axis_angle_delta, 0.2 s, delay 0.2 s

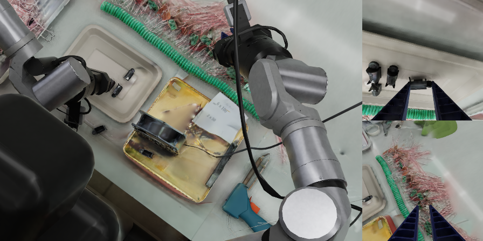R 518 -67 219, 35 61 -71, 87 -50 -1, 19. L 293 174 19, 30 11 -95, -35 94 0, 36. Camera 156 -201 1197, 14 10 -98, 58 -81 0

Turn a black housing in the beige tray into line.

right position: 0.0 0.0 0.0; rotation: -0.71 -0.28 -0.65 0.1; gripper: 1.9
left position: 0.0 0.0 1.5; rotation: -0.06 0.90 0.44 0.2; gripper: 3.1
